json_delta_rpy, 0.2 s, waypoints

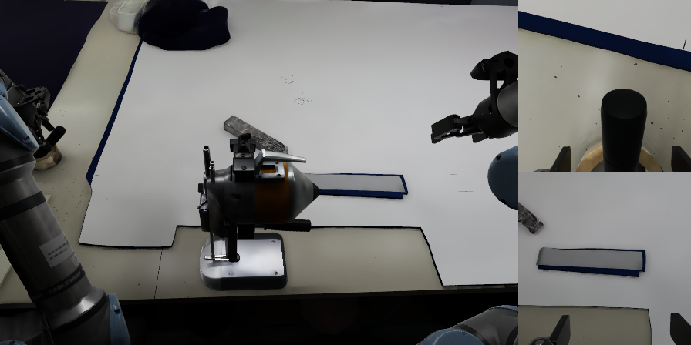R 379 -451 419, 47 2 -88, 2 -100 -1, 88. L 719 617 78, 5 -24 -97, -97 -23 0, 87. Camera -120 -1 896, 65 -6 -76, -4 -100 5

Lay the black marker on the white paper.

{"left": {"position": {"x": -0.7, "y": -2.2, "z": -6.4}, "rotation": {"roll": -0.4, "pitch": 0.0, "yaw": 0.0}, "grip": 0.54}}
